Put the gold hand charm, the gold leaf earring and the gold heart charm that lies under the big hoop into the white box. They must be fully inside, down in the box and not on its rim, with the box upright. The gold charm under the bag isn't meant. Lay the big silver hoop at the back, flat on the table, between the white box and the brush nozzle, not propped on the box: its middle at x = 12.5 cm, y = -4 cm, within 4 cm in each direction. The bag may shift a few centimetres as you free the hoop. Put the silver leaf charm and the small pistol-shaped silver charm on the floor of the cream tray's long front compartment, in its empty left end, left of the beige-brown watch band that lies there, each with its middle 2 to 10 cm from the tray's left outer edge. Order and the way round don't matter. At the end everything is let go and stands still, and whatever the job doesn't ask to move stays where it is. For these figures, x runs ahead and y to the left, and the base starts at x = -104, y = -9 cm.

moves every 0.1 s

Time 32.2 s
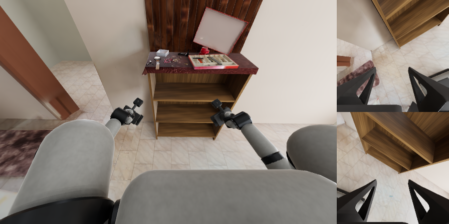C546 R580634372492573568582466546072e600590258 L450635375507577563581532451079e431587263

R492462471491472487493 L504452486491529512500
R492459473491472487490 L504452485491529513494
R492459472492471487493 L504450486492529513500
R491460472492471487489 L505449487492529512493
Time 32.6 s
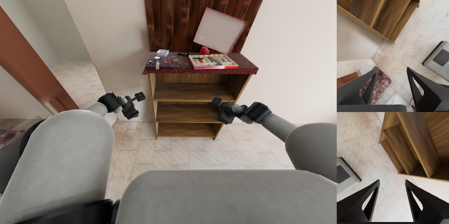C546 R575618360481583552550463578058e618567257 L453618368517587545549532419071e416562266

R492458473492472487493 L504449487492529513495
R491456474493471487490e518420504 L505449487493529513493
R492457474493471486494e510416503 L506449487493530512500
R493458473492471486490 L506450486492529512493
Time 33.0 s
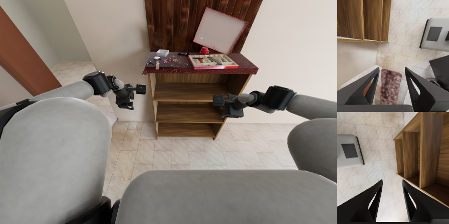C546 R570602349478592534507467594044e624538258 L455598362518595527506526404062e412542267

R491458472492471487493 L506451485491529513500
R492457472492472487489 L506452485492529513494
R492451477494472486493 L505453486492528512500
R491450479495471487490 L505457487493525511494
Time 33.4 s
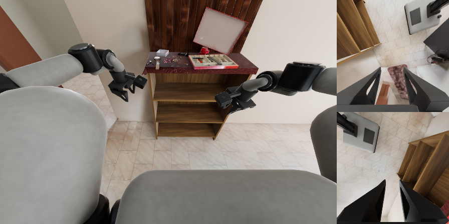C546 R567588338484598516470480593031e622518255 L457583356509599509468512406055e413533268

R489456475494471488493 L506460491494523509500e508477509
R492463477494475489492 L506470493496518506500e508477507
R492466481495478490495 L505476496497512505500
R493475487497483493495 L505487498499506503500
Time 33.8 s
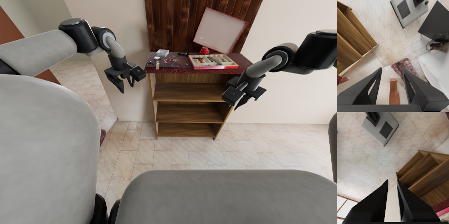C546 R564573327498600502435497576019e620512254 L458570353500600501445501416051e415526271

R494483490498488496500 L504496499e504488500
R497490495499494498500 L503499499e503488499
R498494499 L501494501
R498497500 L500493502
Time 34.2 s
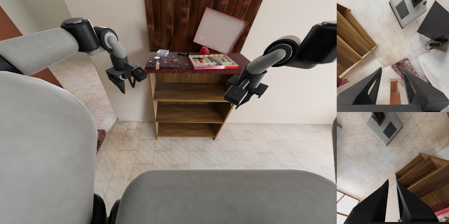C546 R563570325500600500430500572018e620512254 L459571352500600500444500417051e416524271

R498498500 L501498500
R499498500 L501500499
R500498500
R500498500
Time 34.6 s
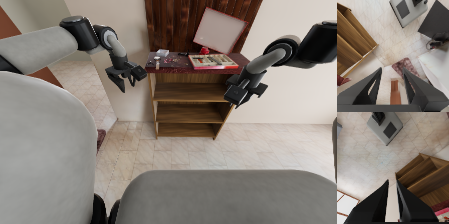C546 R562570325500600500430500571018e620512254 L459570353500600501444501417051e416523271

hold
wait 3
B505500501
B510501501
B515501501
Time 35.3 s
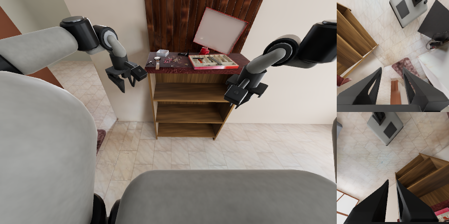C545 R561569329500600500430500571018e618511257 L457569356499600501444501417051e414522274

B518501500
B518502500
B519502500
B519502500
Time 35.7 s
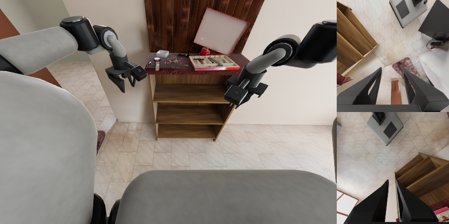C546 R562569330500600500429500570018e620511259 L458569356499600501444501417051e416522274

B519502500
B519503500
B519503500
B519503500
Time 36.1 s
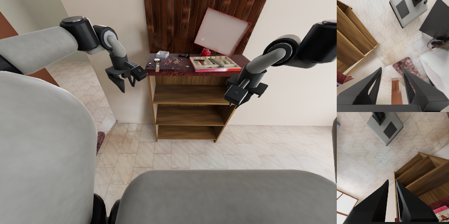C546 R561570327500600500429500571018e619513256 L458571354499600501444501417051e415524272

B519502500
B519502500
B519502500
B518503500
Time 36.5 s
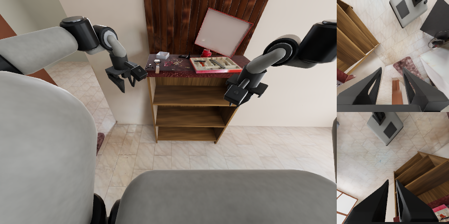C545 R560571326500600500430500571018e617514255 L456572353499600501444501417051e413525272

B518503500
B518503500
B519503500
B519502500
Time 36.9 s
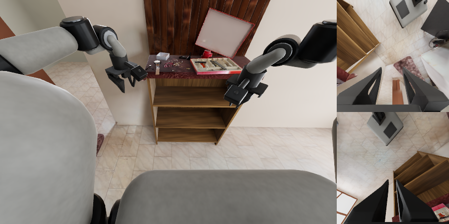C545 R560568324500600500431500572018e616511251 L457569353499600501442501419051e412522272

B519502500
B519502500
B519503500
B519503500
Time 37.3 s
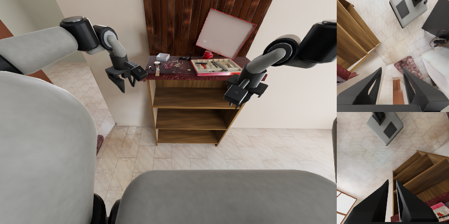C546 R561572329500600500429500571018e619514258 L458572356499600501444501417051e415525274

B519503500
B519502500
B519502500
B519502500
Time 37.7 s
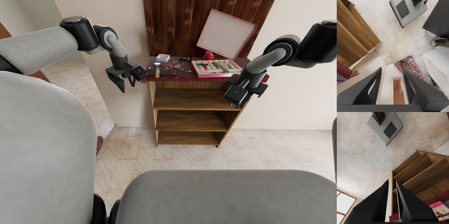C545 R559569329500600500429500570018e618511258 L456569355499600501444501417051e413522273

B519503500
B519503500
B519503500
B519503500
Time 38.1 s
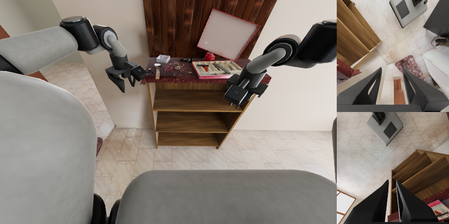C546 R561571330500600500429500570018e619513259 L457571356499600501444501417051e414525274

B519502500
B519502500
B519502500
B519503500
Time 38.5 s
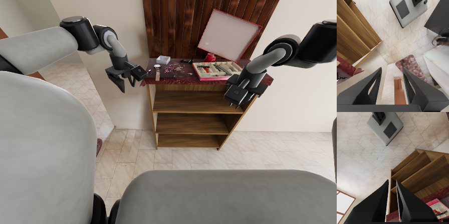C546 R560574325500600500430500571018e617516254 L457574353499600501444501417051e413527271

B519503500
B518503500
B518502500
B518502500
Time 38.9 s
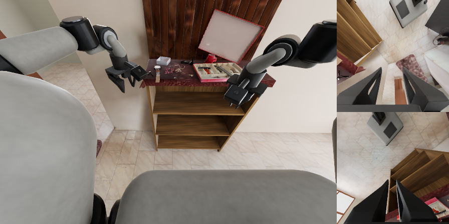C545 R558570327500600500429500571018e616512256 L455570354499600501444501417051e412524272

B519502500
B519503500
B519503500
B519503500
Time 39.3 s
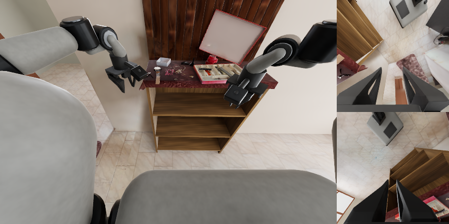C546 R563574326500600500429500570018e621516256 L459574353499600501445501417051e417527270

B519502500
B519502500
B519502500
B519503500
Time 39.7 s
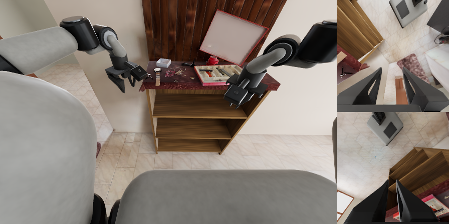C546 R559571323500600500430500571018e617513252 L456571350499600501444501417051e412524269

B519503500
B519503500
B519503500
B519502500
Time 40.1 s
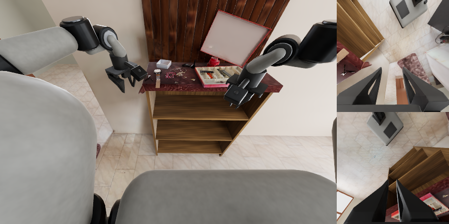C546 R556572327500600500430500571018e613515255 L452573354499600501444501417051e409526272

B519502500
B519502500
B519503500
B519503500
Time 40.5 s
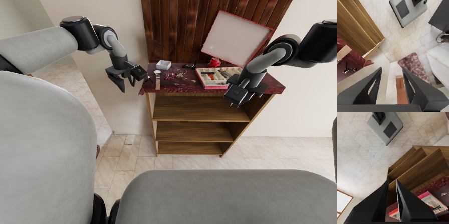C546 R563570326500600500429500570018e622512255 L460570352499600501444501417051e417523270

B519503500
B519502500
B519502500
B518502500
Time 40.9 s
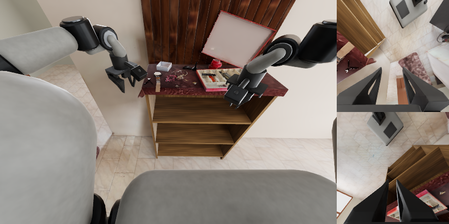C546 R561572327500600500429500571018e619514256 L458572354499600501444501417051e415526272

B518503500
B518503500
B519503500
B519503500
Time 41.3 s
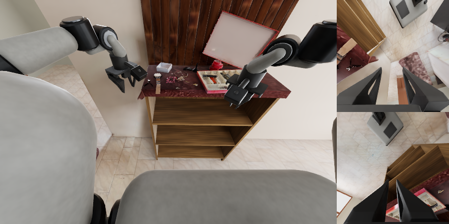C546 R562574327500600500429500571018e620516256 L459574353499600501444501417051e416527271

B519502500
B519502500
B519502500
B519503500
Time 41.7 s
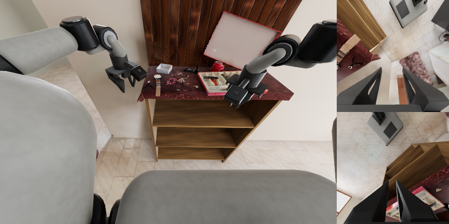C546 R558571324500600500430500571018e615513252 L455571351499600501444501417051e411524269

B519503500
B519503500
B519502500
B519502500
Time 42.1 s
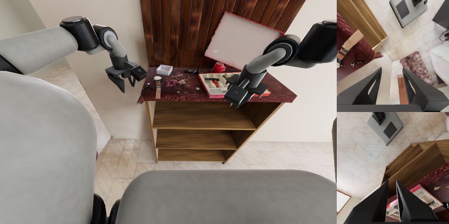C546 R560576326500600500430500571018e617518255 L457576354499600501443501418051e413530272

B519502500
B519503500
B519503500
B519503500
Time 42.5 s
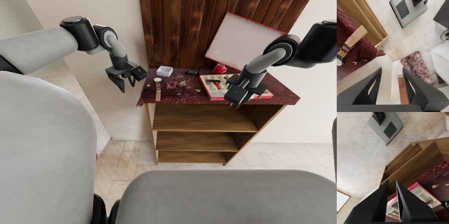C546 R563570327500600500428500570018e622512257 L459570353499600501445501416051e417524270

B519503500
B519502500
B519502500
B519502500
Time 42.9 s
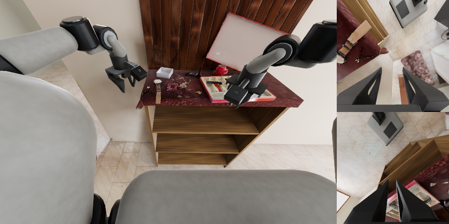C546 R561571327500600500430500571018e618513256 L457571355499600501443501418051e414524273

B519503500
B518503500
B518503500
B518502500
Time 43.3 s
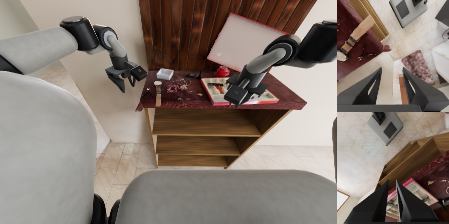C546 R563570325500600500429500571018e621512253 L460570351499600501444501417051e417523270

B519502500
B519502500
B519503500
B519503500
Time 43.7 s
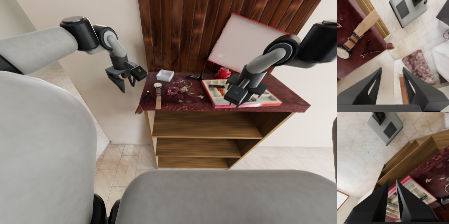C545 R563573333500600500429500571018e621515261 L460573360499600501444501417051e417526278

B519503500
B519503500
B519502500
B519502500
